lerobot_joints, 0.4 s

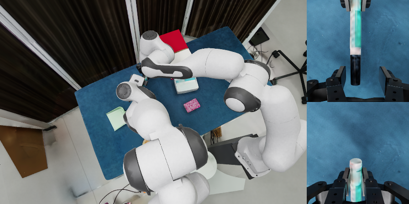R joints 20 49 13 -76 1 122 29, 626 132 91, -12 14 -98, -72 -69 -1, 15. L joints 7 14 -11 -138 -39 163 35, 542 206 93, 23 -25 -94, -73 -68 0, 45. Camera 169 281 1135, 27 -11 -96, -40 -92 0
{"right_j1.pos": 19.5, "right_j2.pos": 48.6, "right_j3.pos": 12.8, "right_j4.pos": -76.2, "right_j5.pos": 1.1, "right_j6.pos": 121.7, "right_j7.pos": 28.8, "right_grip.pos": 18, "left_j1.pos": 7.0, "left_j2.pos": 14.4, "left_j3.pos": -11.1, "left_j4.pos": -137.7, "left_j5.pos": -39.4, "left_j6.pos": 162.8, "left_j7.pos": 34.9, "left_grip.pos": 53}

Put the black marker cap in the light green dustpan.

{"right_j1.pos": 18.8, "right_j2.pos": 47.6, "right_j3.pos": 13.5, "right_j4.pos": -77.4, "right_j5.pos": 1.7, "right_j6.pos": 120.9, "right_j7.pos": 29.5, "right_grip.pos": 0, "left_j1.pos": 6.9, "left_j2.pos": 14.7, "left_j3.pos": -10.9, "left_j4.pos": -137.5, "left_j5.pos": -39.2, "left_j6.pos": 162.8, "left_j7.pos": 34.8, "left_grip.pos": 53}
